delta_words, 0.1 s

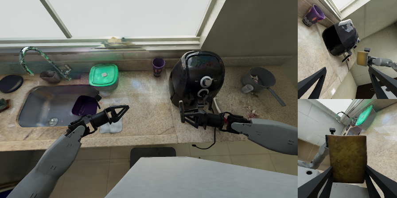R 168 507 147, -95 19 24, 29 83 48, 60. L -107 505 183, 86 9 50, 32 -87 -39, 89. Base. Head 0 65. Camera 736, 1 91 41, 100 -1 0

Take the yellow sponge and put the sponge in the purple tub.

R left 26 away 3 tipleft 4 close 40 L right 16 up 1 near 4 tipaway 1 cw 2 tipright 4 B500500500
